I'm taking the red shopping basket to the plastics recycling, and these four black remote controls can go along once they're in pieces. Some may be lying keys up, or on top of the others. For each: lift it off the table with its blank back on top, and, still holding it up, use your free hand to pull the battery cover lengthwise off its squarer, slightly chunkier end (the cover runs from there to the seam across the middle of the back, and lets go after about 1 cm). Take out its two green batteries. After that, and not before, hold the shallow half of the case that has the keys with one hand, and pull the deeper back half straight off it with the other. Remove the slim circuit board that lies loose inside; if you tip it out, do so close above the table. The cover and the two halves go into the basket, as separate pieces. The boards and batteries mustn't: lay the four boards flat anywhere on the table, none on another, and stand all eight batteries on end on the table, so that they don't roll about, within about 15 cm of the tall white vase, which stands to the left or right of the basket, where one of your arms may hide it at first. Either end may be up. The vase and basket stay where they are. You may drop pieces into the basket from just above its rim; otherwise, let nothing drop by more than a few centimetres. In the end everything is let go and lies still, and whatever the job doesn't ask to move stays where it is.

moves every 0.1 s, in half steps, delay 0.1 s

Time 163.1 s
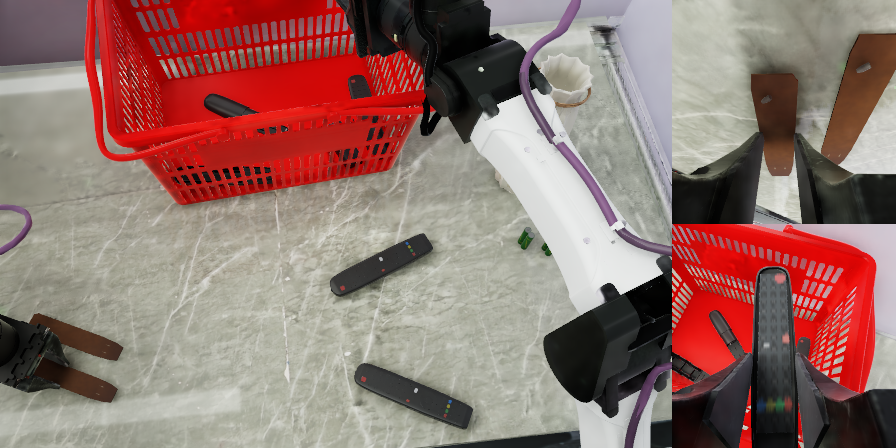C564 R511645393459532585590498544035 L405721300501600500535499594028

R482556559492504500490
R492546538494504500490
R497542522492504498490
R501546510490504497490
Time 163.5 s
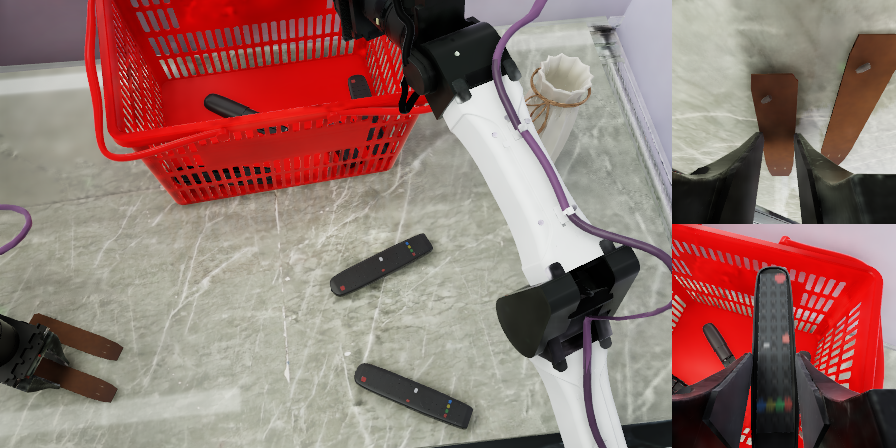C564 R508648401459531586590499543035 L405721300501600500535499594028

R501538510492504500490
R499542512494502500490
R499542512494502500490
R499532512
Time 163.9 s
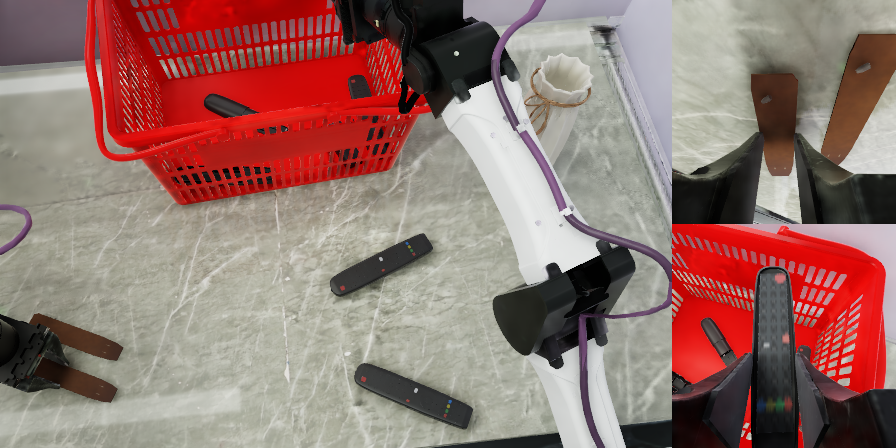C564 R508651401460535585590499543035 L405721300501600500535499594028

R499496510
R499484510506502504490
R500488508506502502490
R500490506
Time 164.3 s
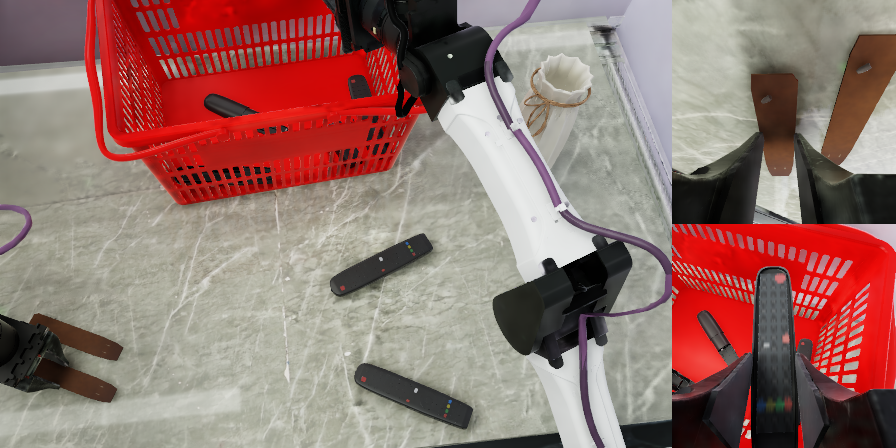C564 R508653401461536585591500542035 L405721300501600500535500594028

R500504502
R500510500
R500512500
R500512498
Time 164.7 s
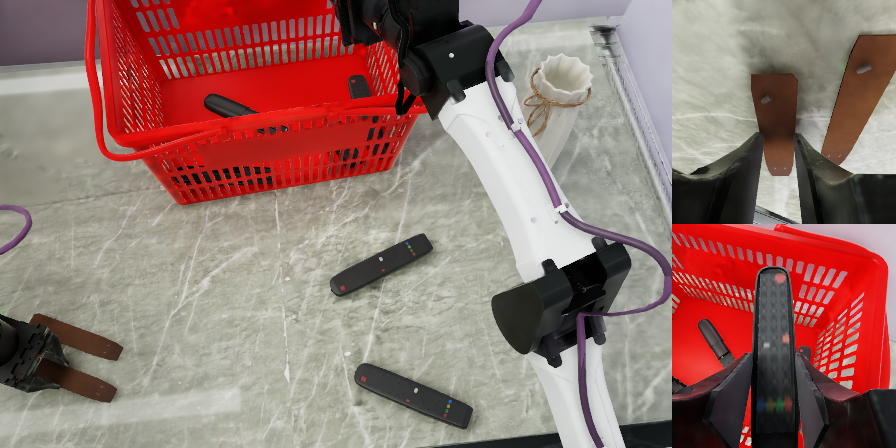C564 R508652402461534586591500542035 L405721300501600500535500594028

R500512500
R500510498
R500496498
R500496498
R500496498
R500496498
R500496498
R500496498
R500496498
R500496498
R500494498500498500522 L498500500500500500527
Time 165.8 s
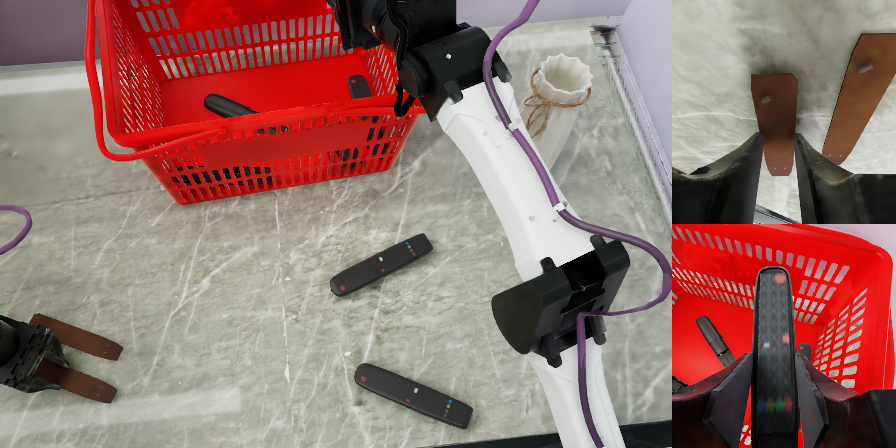C564 R508654402461535585591500542035 L405721300501600500535500594028

R500494498500498500522 L498500500500500500527
R500496500500498500521 L500500500500500500521
R500514502 L500500500
R498526502494498498500
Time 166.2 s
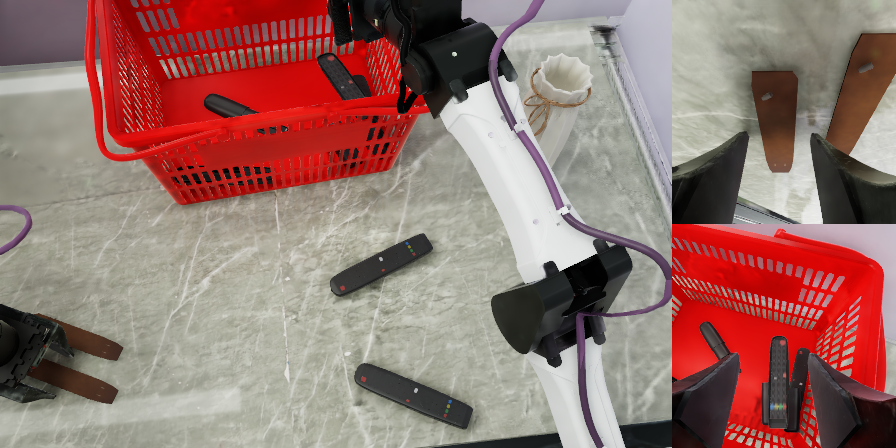C564 R508649402461532586591500542056 L405721300501600500535500594054

R498530502494500498500
R500518500
R508506474494498496500 L500474502
R515488451494494494500 L500448502
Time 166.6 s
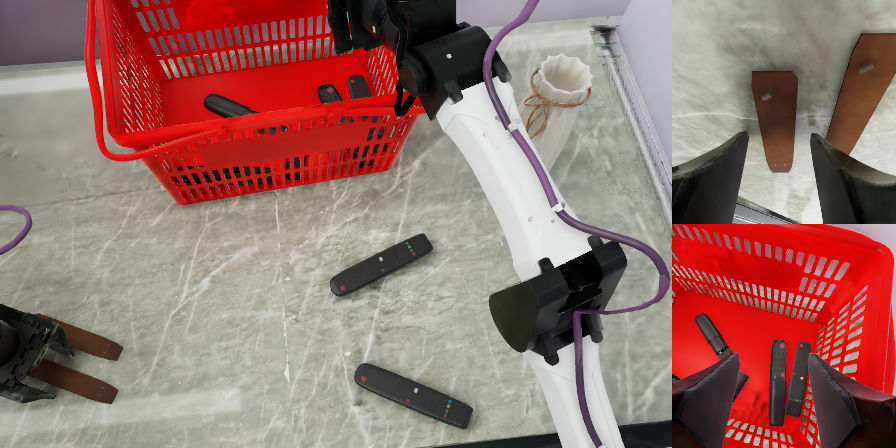C564 R508656402462538584591500542056 L406721300501600499535500594054

R522464429496492494500 L523414509510506499500
R523412423506490498500 L547388519520510499500
R520386427514490501500 L587390525532516494500
R518398427512490501500 L620404531539522490500
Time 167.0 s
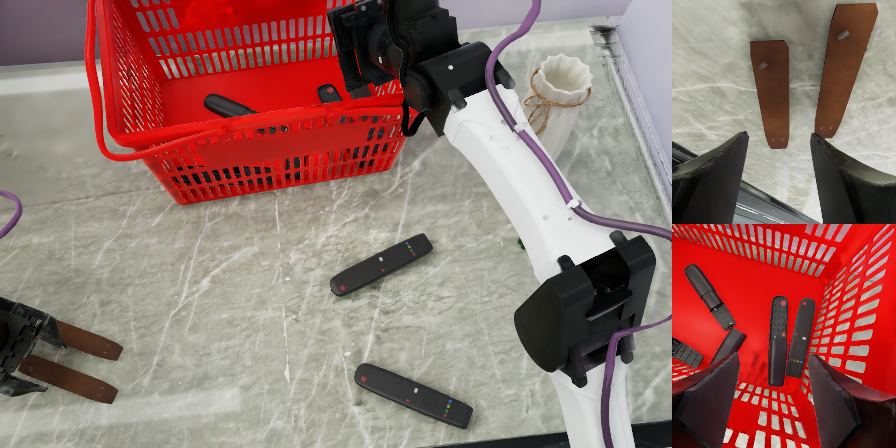C564 R512664393463551578590499543056 L407710301499600504537496593054

R518430425504490496500 L640424536543524483500
R519454423498488494500 L644434537543524481500
R519466421494488492500 L644442535543522479500
R521472413492488492500 L642444540545522479500
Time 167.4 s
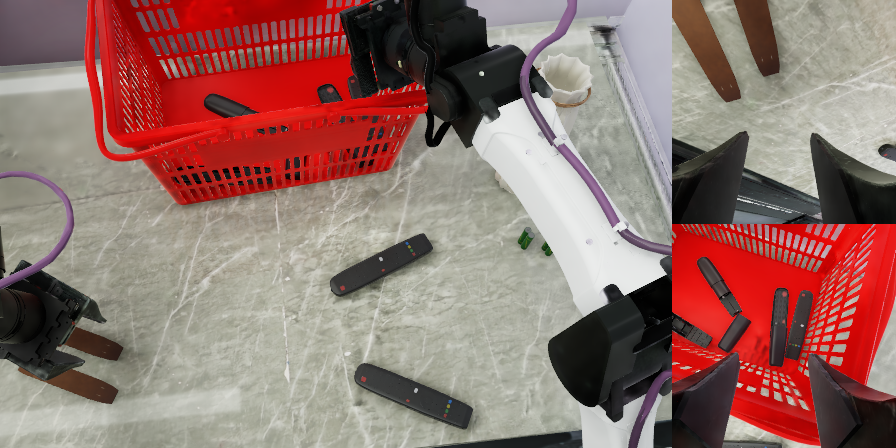C564 R515656383462551577589497546056 L426697306504597525551477583054

R529470387489486487500 L636442546547520479500
R538468364483482485500 L631442550549518481500
R541474344479480481500 L615446549545516483500
R540482334477476479500 L601452546541512484500
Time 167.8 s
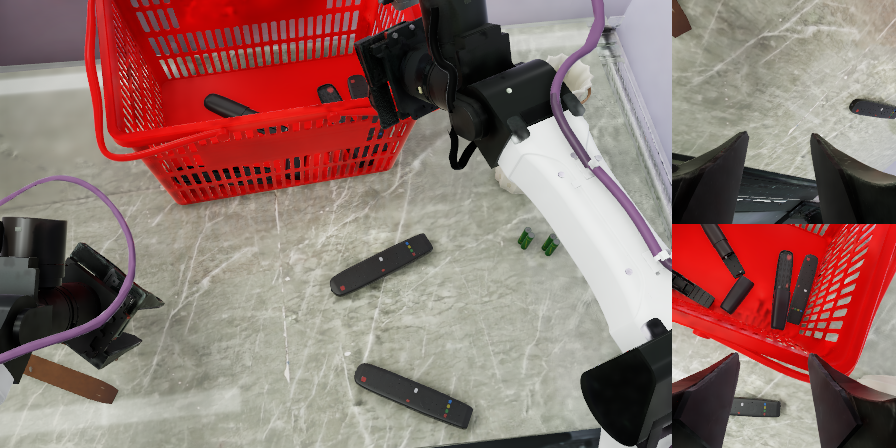C564 R521656370462560571586495550056 L446688310515589542559457568054

R536506330471474474500 L574460542535508486500
R530522327468472470500 L556466539531504490500
R528536327466472468500 L534474532525500491500
R532542326464472468500 L521482525518500493500
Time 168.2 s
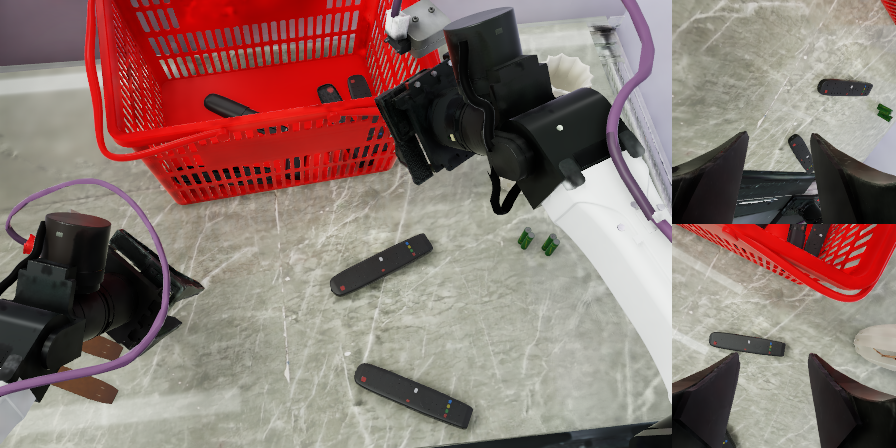C564 R526655348464572559581493559056 L457684314523583552561447559054

R532556332464472466500 L511488521514498495500
R532564340464470464500 L509492517512500495500
R527580349464470462500 L507494514510500497500
R525592355462470460500 L507494512510500497500
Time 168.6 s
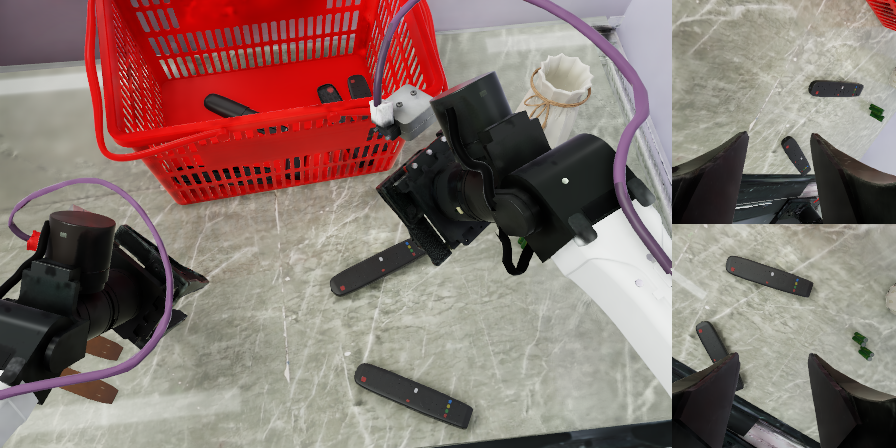C564 R529663326468586540571493570056 L458683315523581554560444557054

R522600365464470458500 L507492510508500496500
R519602375466470458500 L508492508508500496500
R515608389468470460500 L506494506
R512614403470472460500 L504498502
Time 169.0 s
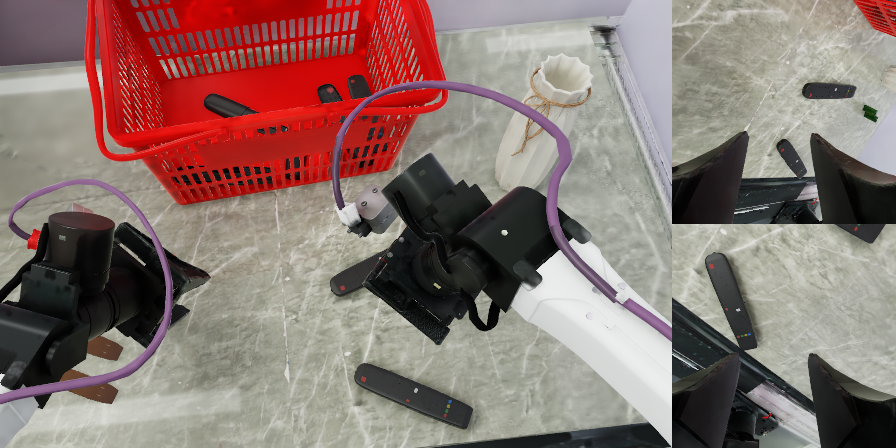C564 R530680307481596519559496581056 L459682317524578557559441555054

R507620416472474460500
R502626426472474462500
R499616444478478469500
R501600456485484477500
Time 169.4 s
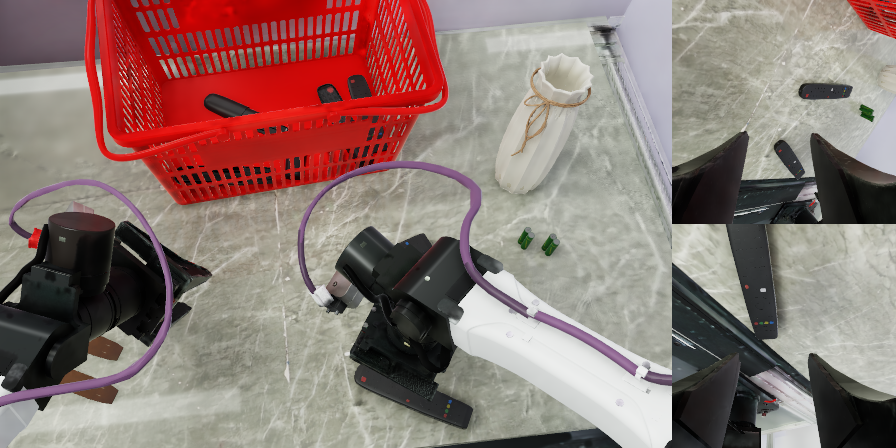C564 R530698294498600501547500588056 L460682317525577558559440554054

R502574474493490486500
R505558486498494492500
R504536492500496494500
R506522492500496496500
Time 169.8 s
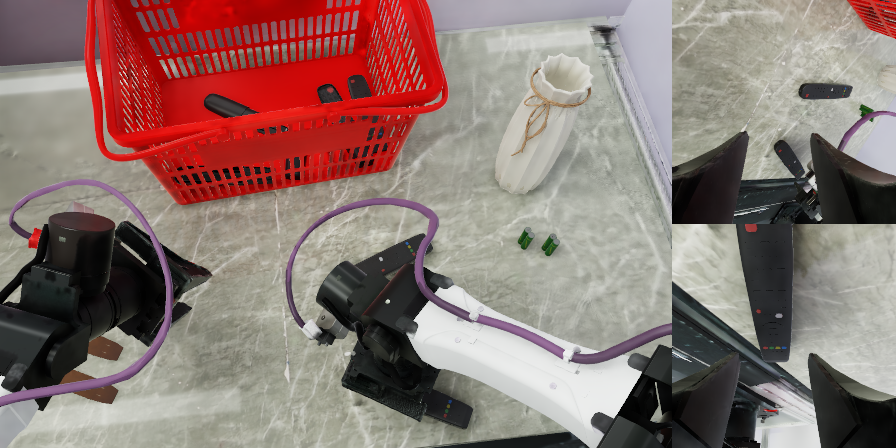C564 R530709291504600497543501590056 L460682317525577558559440554054

R509512490498496494500
R513508487498496494500
R515508485496496492500
R515508483496496492500
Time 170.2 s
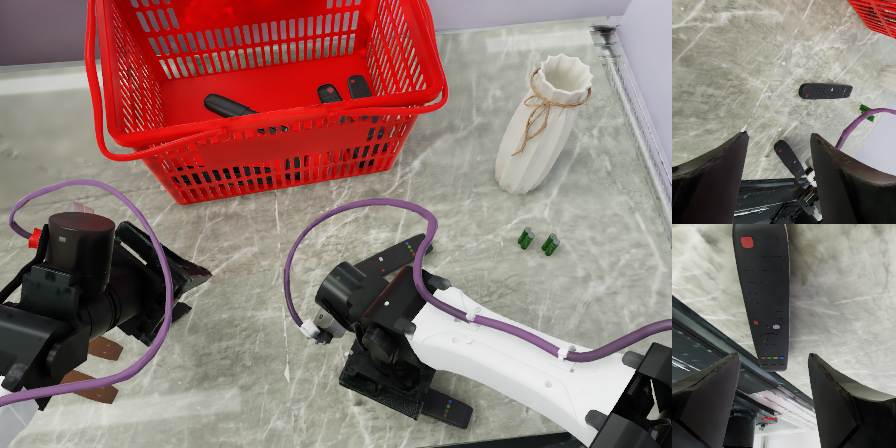C564 R529710292503600498543501590056 L460682317525577558559440554054

R513504485496496492500
R511502489498496494500
R506500494
R508500496
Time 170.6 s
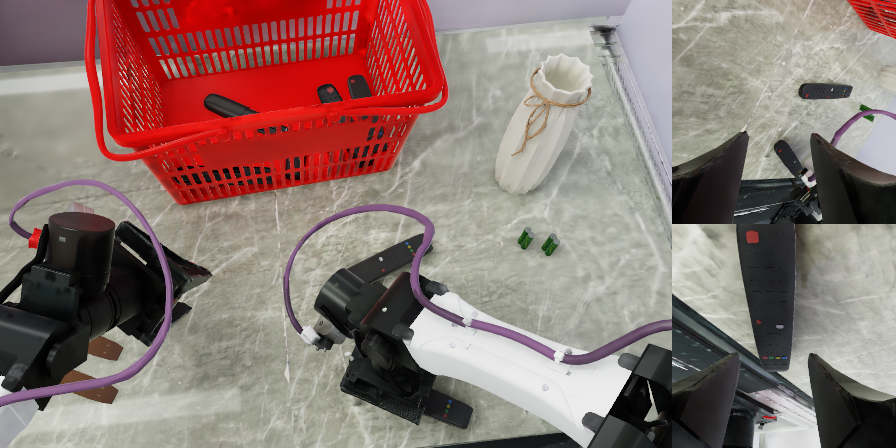C564 R529711291504600498542500591056 L460682317525577558559440554054

R504500496
R504498496
R504498496
R502498498
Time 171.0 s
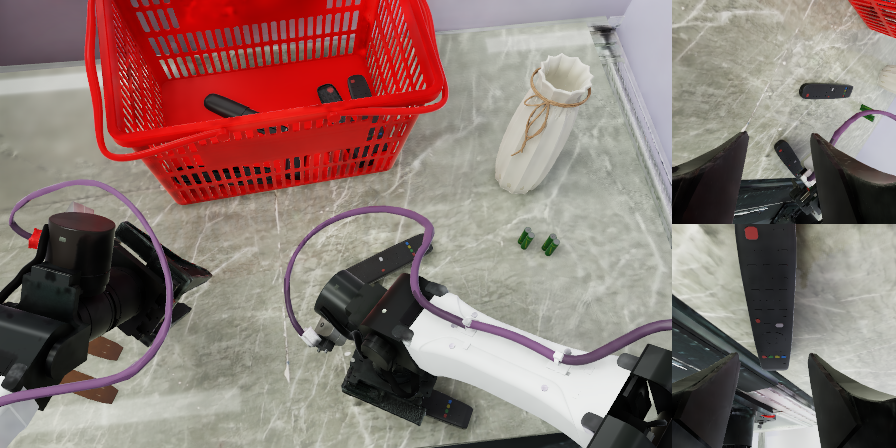C564 R530711290505600498541500591056 L459682317525578558559441555054

R502500498
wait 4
R500510500
R500522498
R502534498
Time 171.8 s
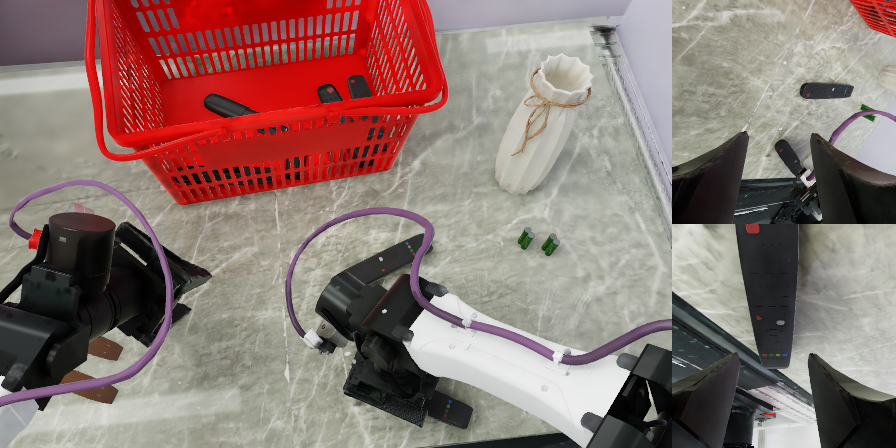C564 R531712290507600497541500591056 L459682317525578558559441555054

R496540502
R492538508502498504500
R487534509
R485522511504498506500
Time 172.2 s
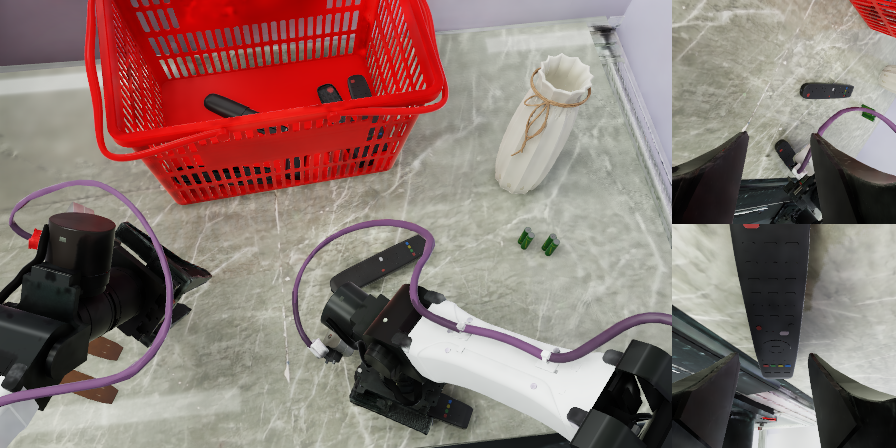C564 R533716288508600496541501591056 L459682317525578558559441555054

R487514509504500506500
R487508509504500504500
R488506507
R490506507
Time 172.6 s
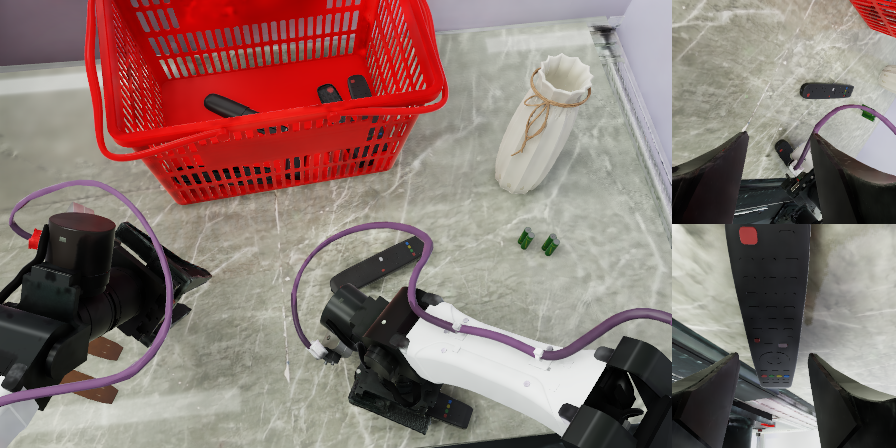C564 R532718288508600496540500592056 L459682317525578558559441555054

R490504507
R492504508
R494502506
R496500504
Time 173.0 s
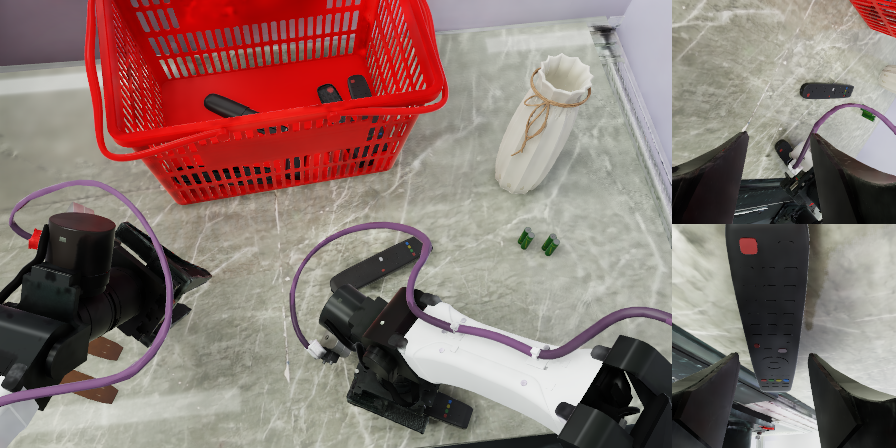C564 R532719289507600497540500592056 L459682317525578558559441555054

R496500502
R498498502
hold
R498498502500500500460
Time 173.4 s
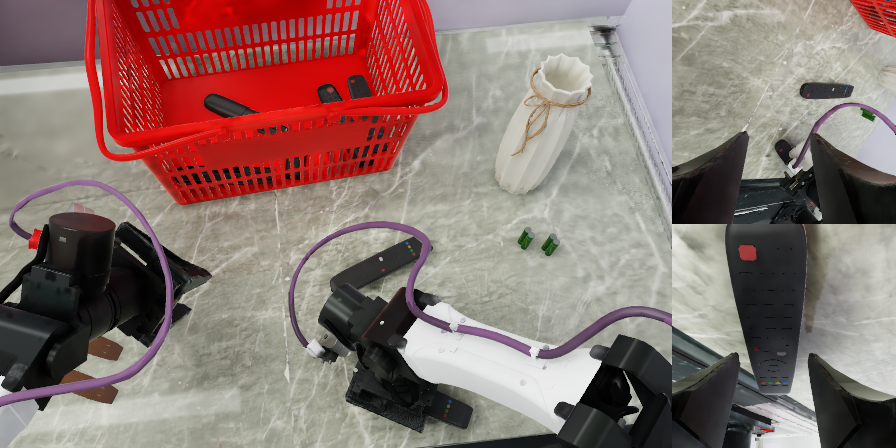C564 R531719289506600497540500592056 L459682317525578558559441555054

R498498502500500500460
R498498500500500502460
R498498502500500502466
R498498502500500502466
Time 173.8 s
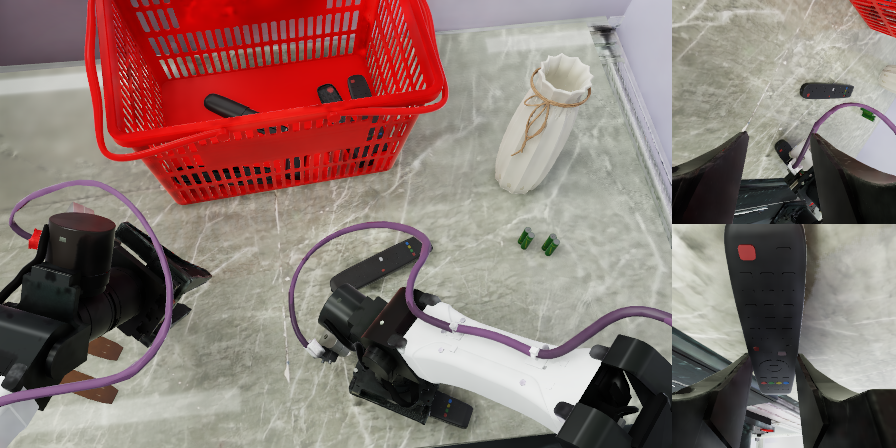C564 R531719289507600497540500592034 L459682317525578558559441555054

R498498502500500502466
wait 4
R500474500 L502496498503504488506
R500450502 L504492496507506476506
R494408504500506506490 L508484494517510455505
R492372504501512512490 L516468497526516435500
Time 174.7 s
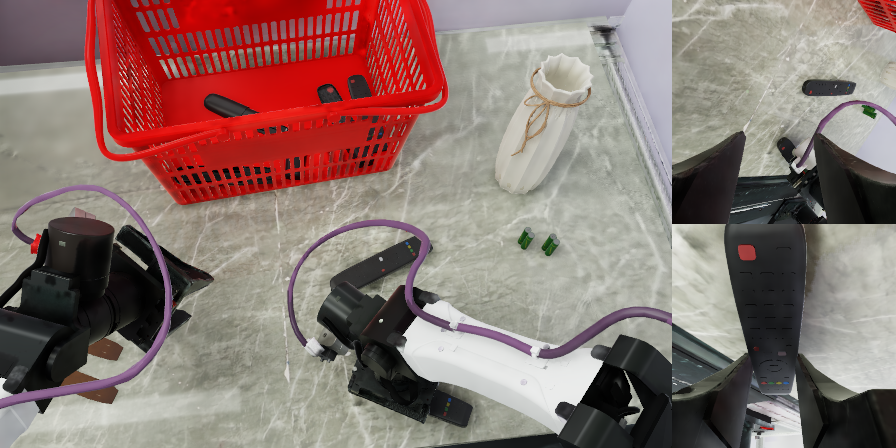C564 R531717290507600497540500592034 L459684315528578557557439555060

R484376503498528528490 L526450500535526424500
R480396499496544540490 L538438500541534418500
R478432495489554547490 L544428499545544419500
R466452494485558551490 L545422493549552421500
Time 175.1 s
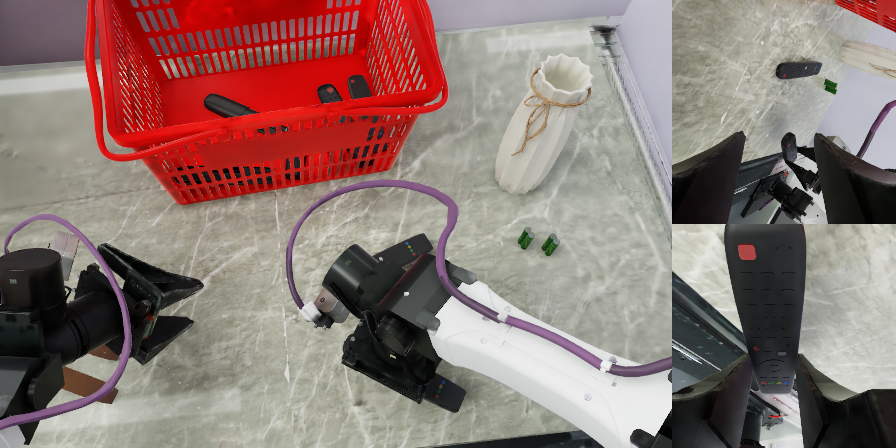C564 R527701293492600500549504587034 L459685314551560561537420548060

R452458497482558559490 L541414490552560427500
R446464499482556563490 L537414484554566433500
R440462504480554569490 L533416478555572445500
R431458508480552573490 L528416470559576453500
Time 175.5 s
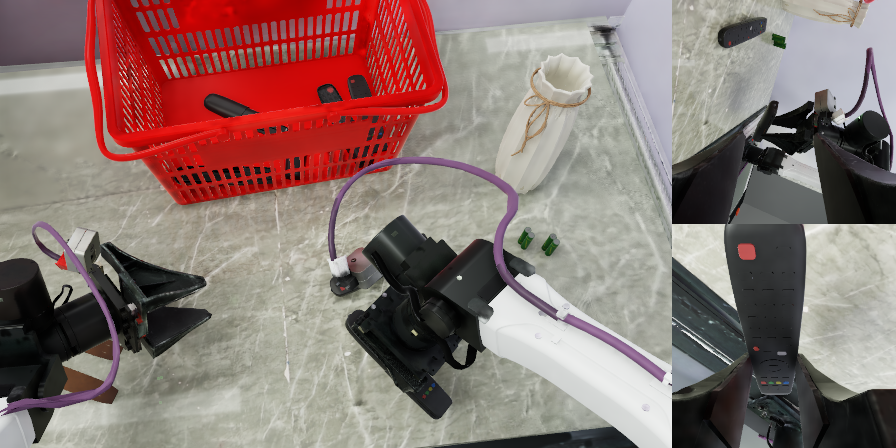C564 R523696294469595499567523570034 L464680314578529555514406530060

R425452514475548577490 L536422472554570467500
R421446515475544579490 L542434472549560477500
R417440519471538580490 L547446477541542488500
R415436519471532582490 L549452487532530494500
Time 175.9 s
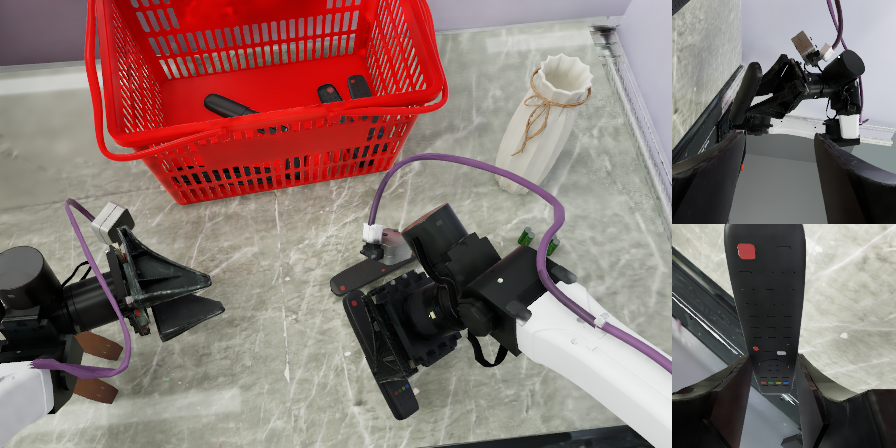C564 R516693295443582500572550549034 L469675313593506535502401513060

R413428521469524586490 L530458496526516498500
R413420521467518588490 L514466503518510497500
R411412523465510590490 L502476506512504499500
R410408525463500590490 L500480508510504499500
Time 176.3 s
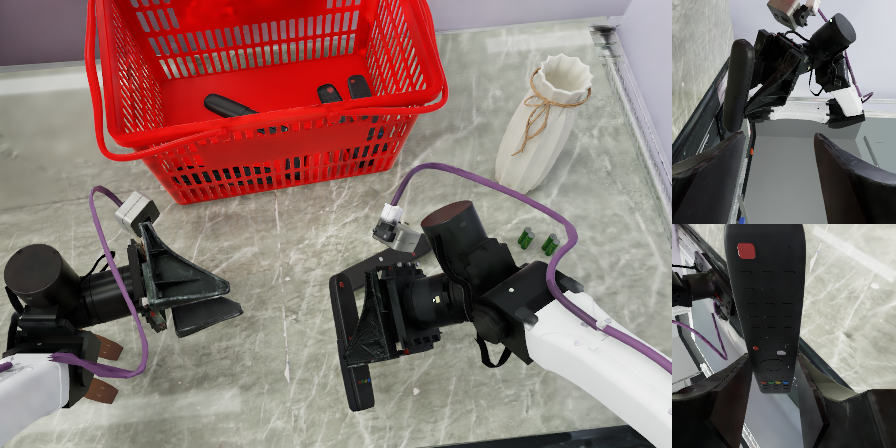C564 R506688298419559500557577528034 L474671311596502527501400504060

R410412525461488584490 L500482506510504499500
R416410523461480578490 L500482506510504499500
R427406518468472568490 L500484504508504498500
R437402512476466561490 L500490500
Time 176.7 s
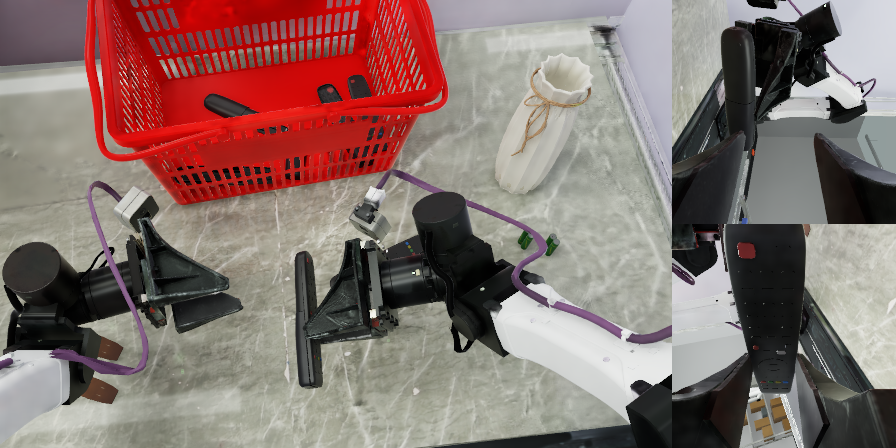C564 R493683304404528493528596507034 L474670312596501527500400502060

R448402503487466549490 L498496498
R456406495496468542490
R477424487502476530490
R491444485505482520490
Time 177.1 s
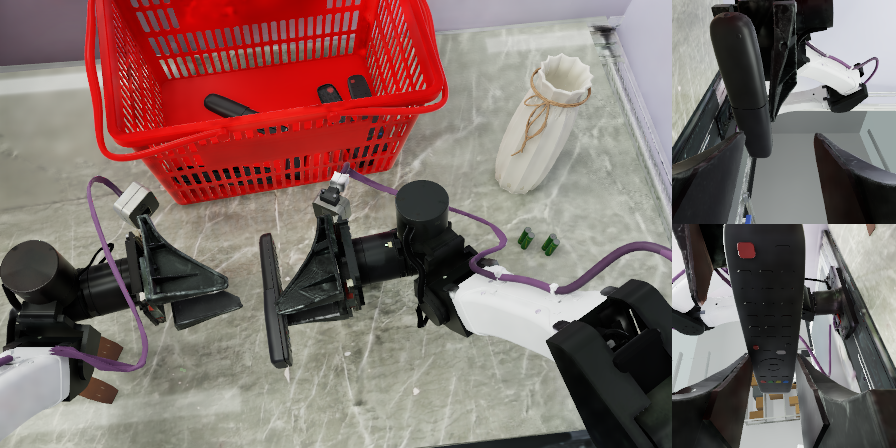C564 R485675307402507481508600497034 L474669312597500525500400500060

R499462486505488514490
R501470488507492510490
R498478492508494508490
R498482492506494506490
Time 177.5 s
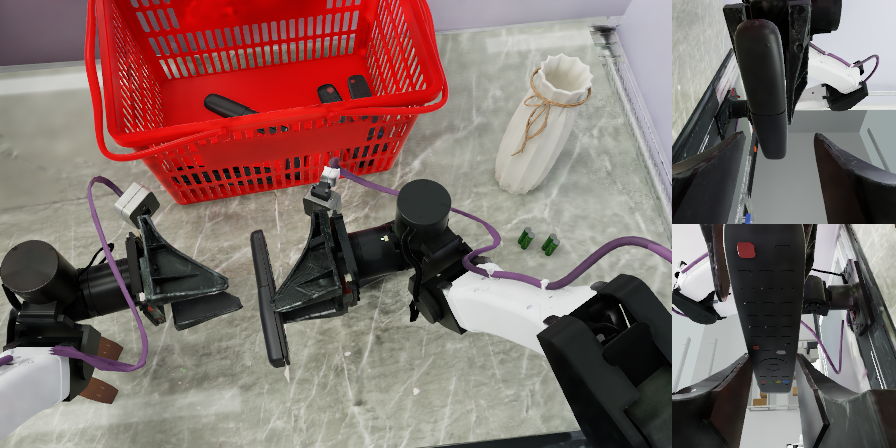C564 R484672306403502477503600497034 L474669312597500525500400500060

R498484494506496506490
R498488496504496504490
R498494498
hold
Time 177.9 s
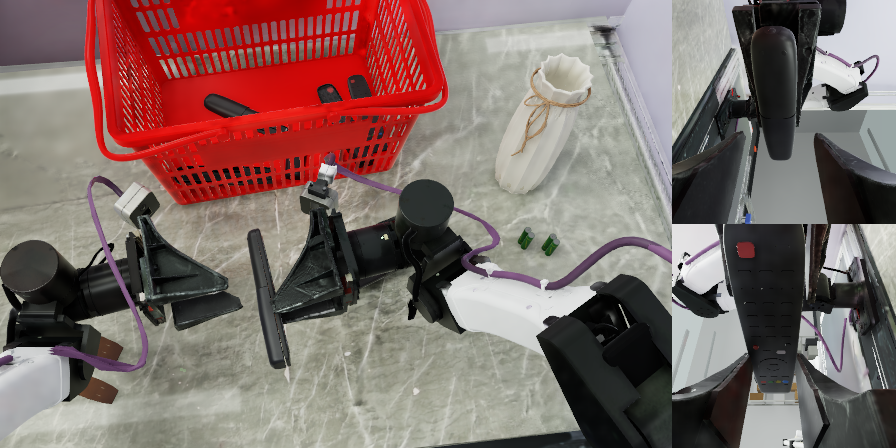C564 R484669306403500474500600499034 L474669312597500525500400500060

hold
R498504502
R498504502
hold
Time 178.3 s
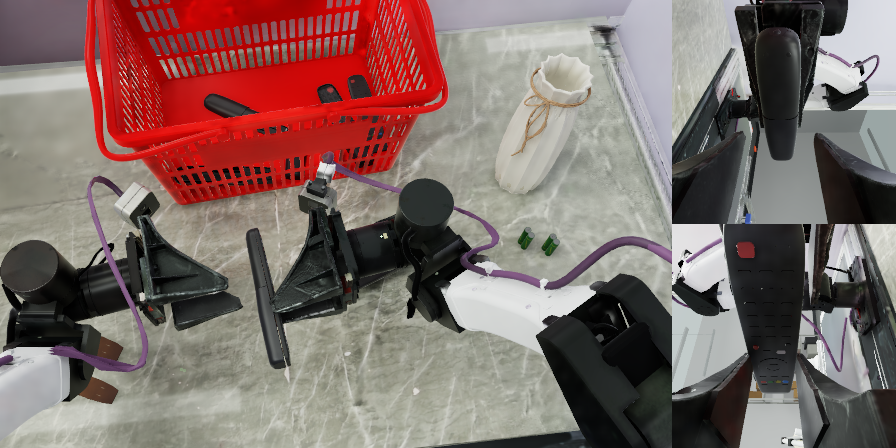C564 R484669305404500474500600500034 L474669312597500525500400500060

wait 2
L510500503
L520500505
L533500510
L545498515
L545496517
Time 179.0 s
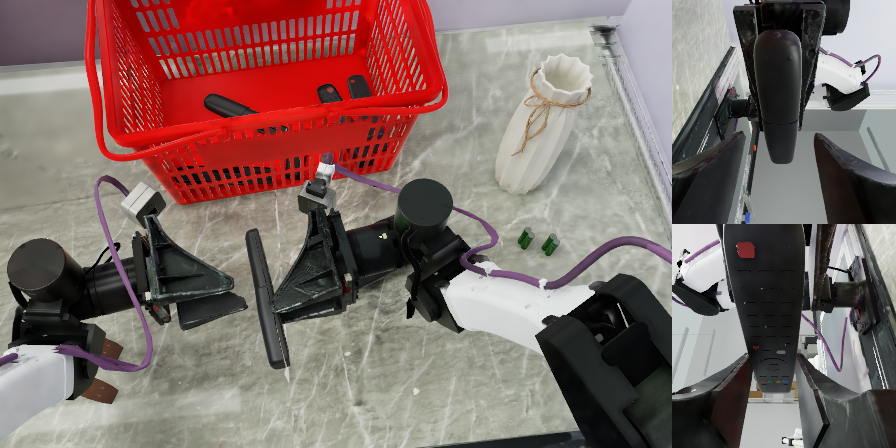C564 R484669305404500474500600499034 L477669312597500524500400500060

L541496518
L531498518
L525500516
L515502513
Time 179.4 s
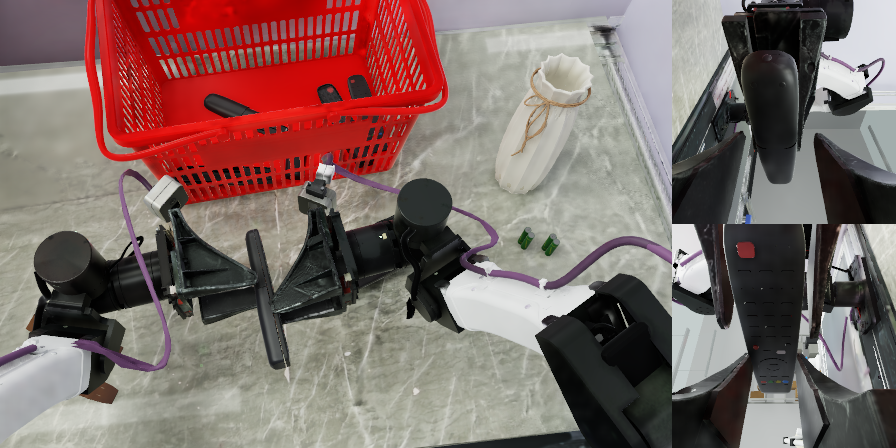C564 R484669305404500474501600499034 L483669313597500523500400500060

L510500509
L506500506
L506498504
L506498504
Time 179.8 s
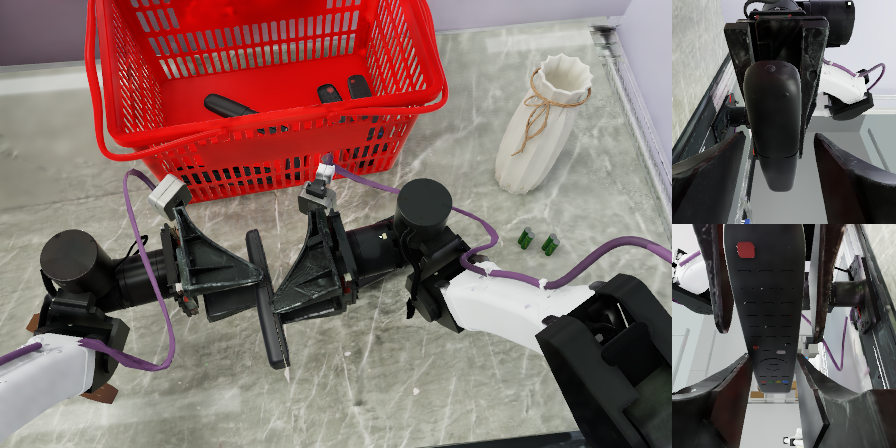C564 R484669305404500474501600499034 L484669314597500524500400500060

L506498502
L504498502
hold
hold
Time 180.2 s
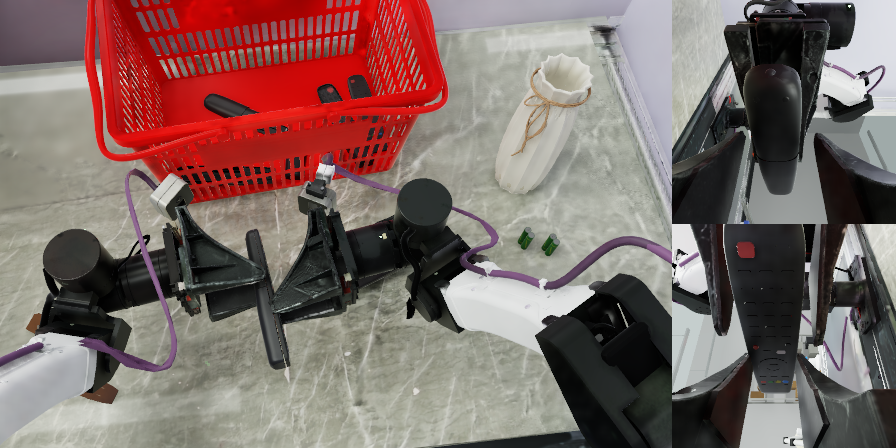C564 R484669305404500474501600499034 L484669315597500525500400501060

L500498500502500500460
L500498500502500500460
L500498498502502500460
L500498498502502500466
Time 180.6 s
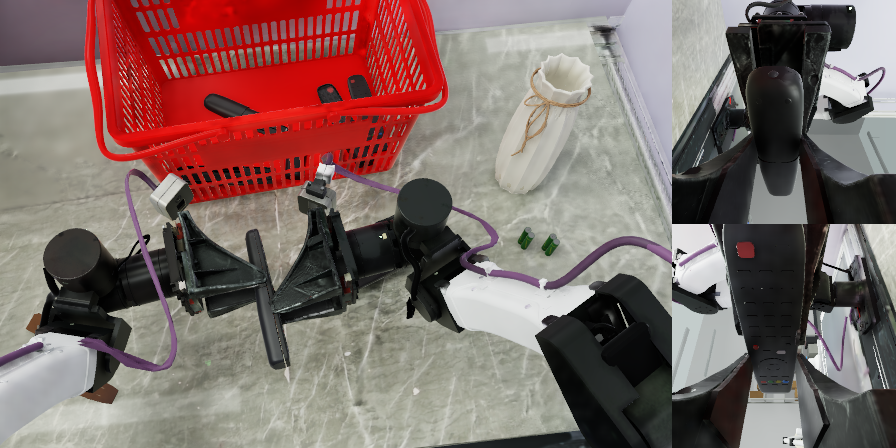C564 R484669305404500474500600499034 L484669315597500525500400501035

L500498498502502500466
L500498500502500500466
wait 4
R502500500500500500522
R502500500500500500522
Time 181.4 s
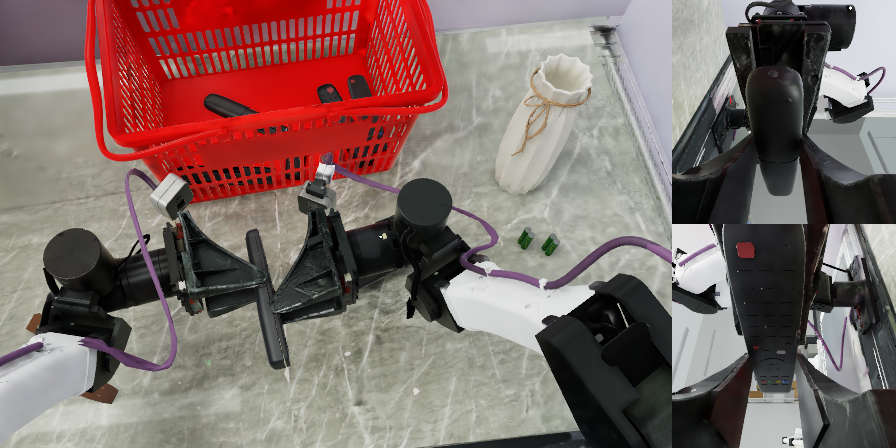C564 R484669305404500474500600499034 L484669315597500525500400501035

R500500500500500500521
hold
hold
hold
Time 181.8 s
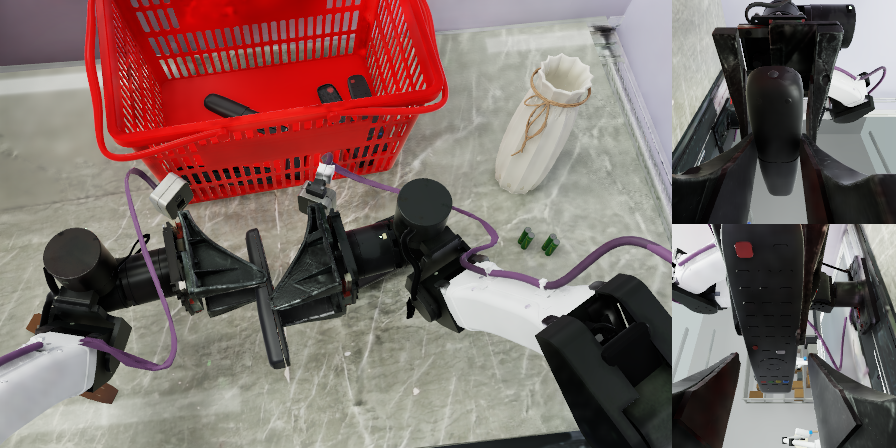C564 R484669305404500474500600499055 L484669315597500525500400500035

hold
R526500506
R551500513
R571510516518508503500 L474500492498500500490
R583520515536514506500 L451502485496498500490
R562528498558518507500 L445520485474486504490
R533526482574518510500 L447540481451478507490
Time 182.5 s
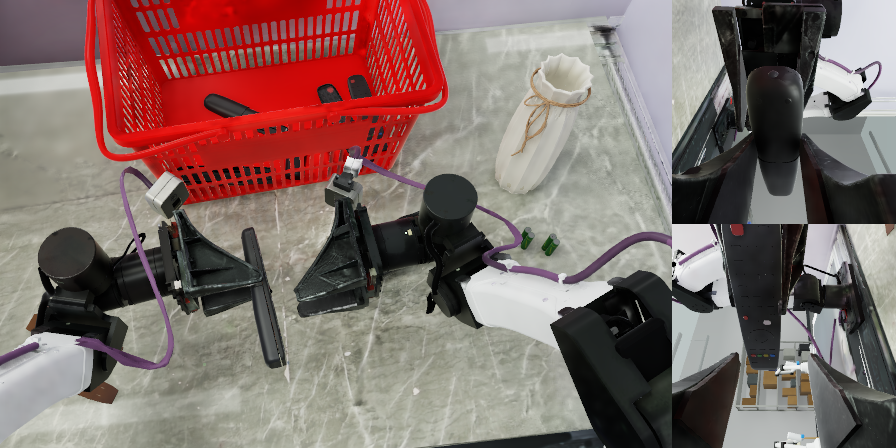C564 R492672309402501479500600506055 L482668315596500527500400500035

R511530479584520507500 L465564476429472512490
R501538482586524505500 L477580483419466515490
R497542486588526499500 L479594491413462521490
R497544488588526495500 L478602493410460527490
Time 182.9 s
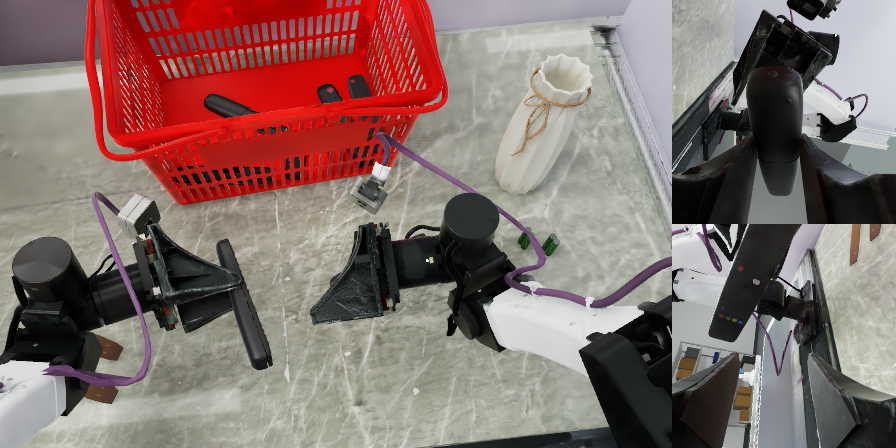C564 R495677306401504488498591541055 L477671314592512538503403522035

R498544492589526491500 L477606491410458535490
R500546494589526487500 L477600489414460539490
R502548496589524483500 L479588489419464545490
R502550496587524479500 L477582489425466550490
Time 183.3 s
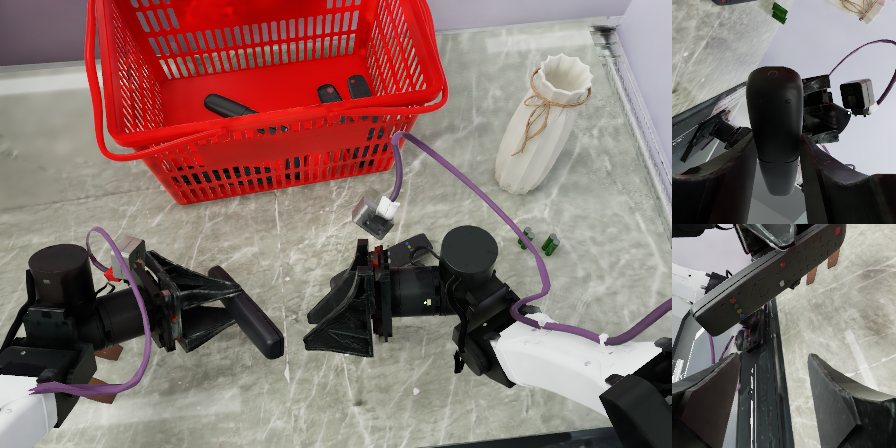C564 R493682304400509500506567574055 L474682313580541544509419558035

R504546498586522477500 L475584484427468556490
R506546498584520475500 L473590480426470560490
R510542503574518474500 L469594478426472564490
R512538505566516476500 L465594476428472568490
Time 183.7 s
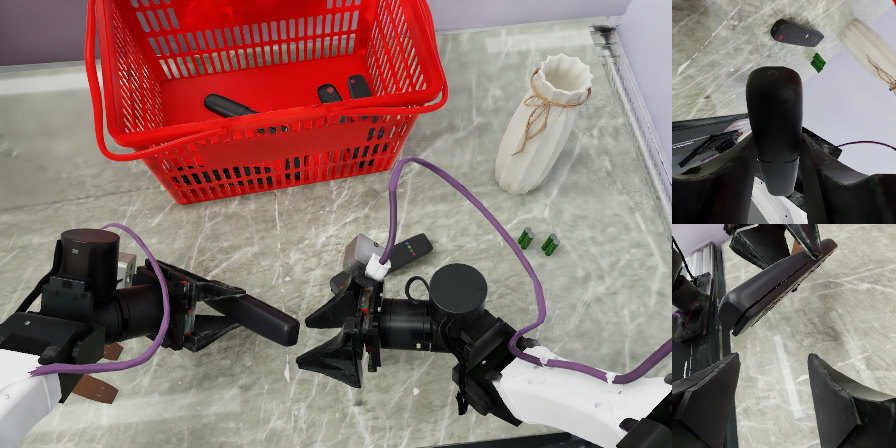C564 R491688302402515512516531594055 L473690314560570537518442579035

R514530507551514479500 L461588474434476572490
R516524505541512482500 L460584472437478576490
R516516503527510488500 L458588469443482577490
R516510501516508493500 L456592467447484577490
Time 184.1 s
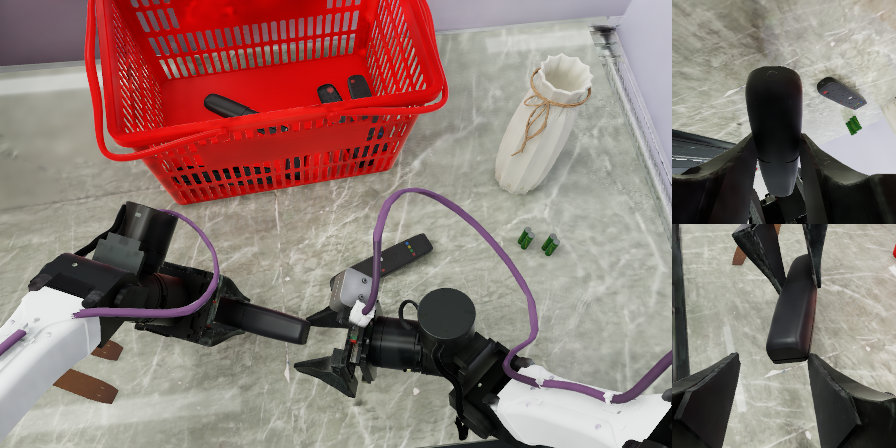C564 R491692302404520521522506597055 L471700313531593519526473593035

R514506499508506496500 L456600467460488560490
R514506495 L460602470471488542490
R512504493 L463588474480490525490
R511504491 L471578476487490515490
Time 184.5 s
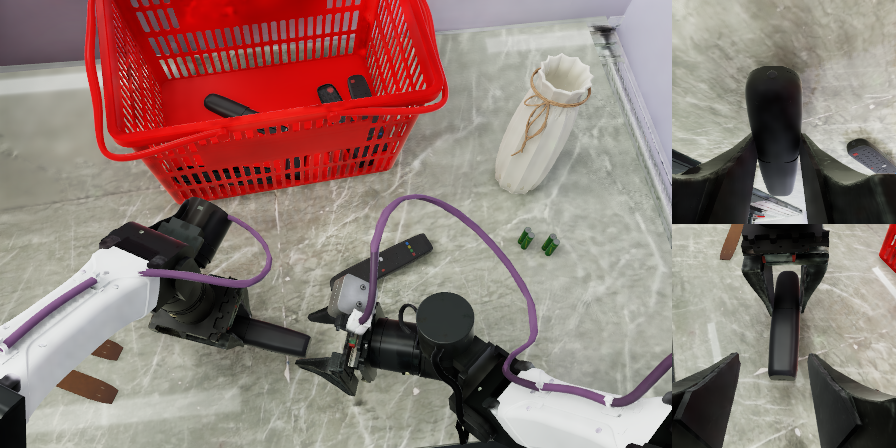C564 R492693303405521524524500597055 L469712312506600504528494596035

R508500492 L479560477489494509490
R504496496 L481542479490494507490
R500496498 L483528479492494506490
L483524477490494507490
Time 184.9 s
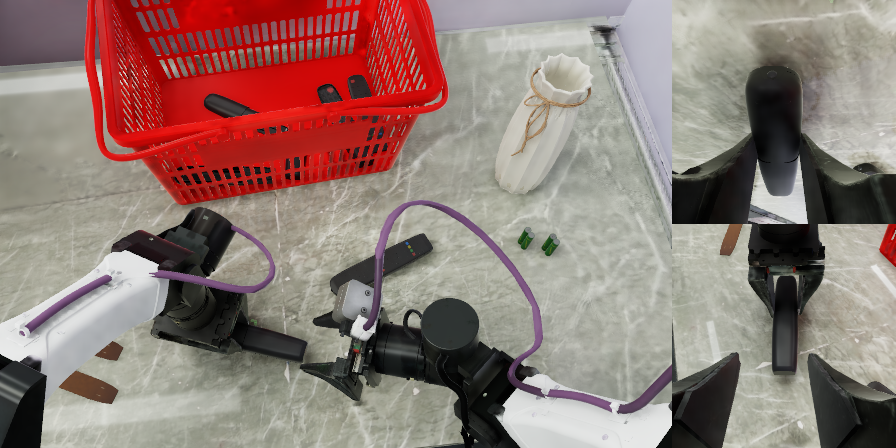C564 R493693302405522524525500597055 L468718312504600504527495596035

L483524475490494507490
L482524473488496507490
L484524473488496507490
L487518479490498505490
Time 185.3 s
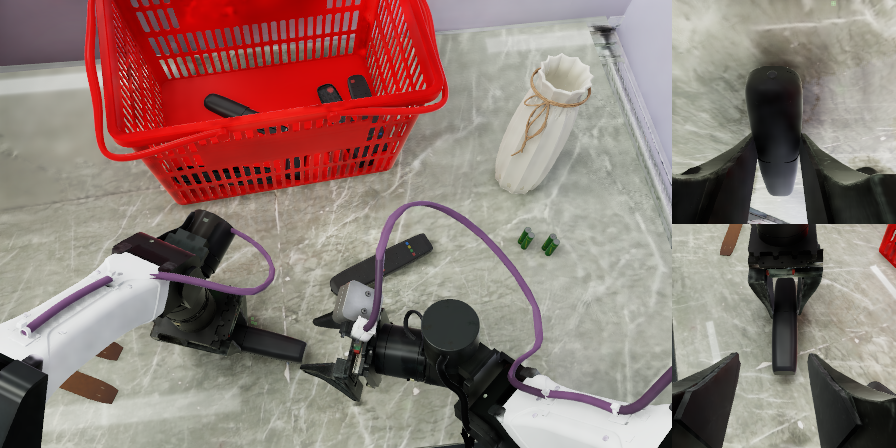C564 R493693302405521525525500597055 L467719311503600503526497596035

L491508487494498504490
L494502492
L496498496
L496498496
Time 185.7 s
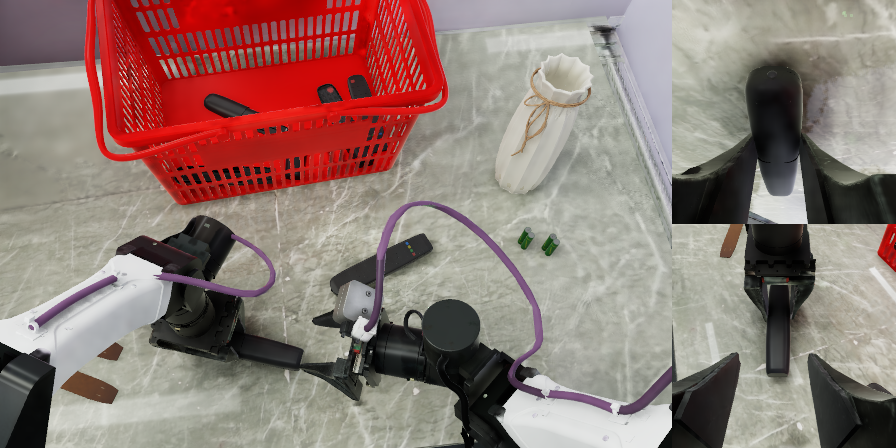C564 R493693302405521525525499597055 L466721309501600500525500597035

hold
hold
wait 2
L502498502502500498514
L502498502502500498510
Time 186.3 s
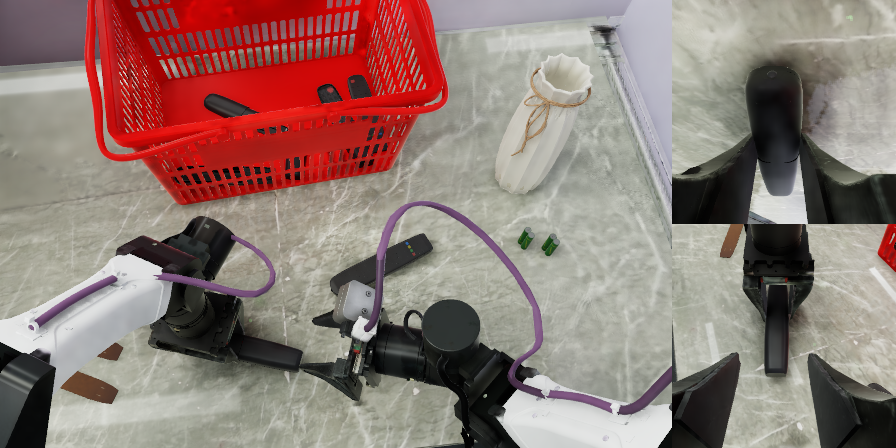C564 R493693302405521525525499597055 L466721309500600499525501597035

L502498502500500500509
hold
hold
L502498504
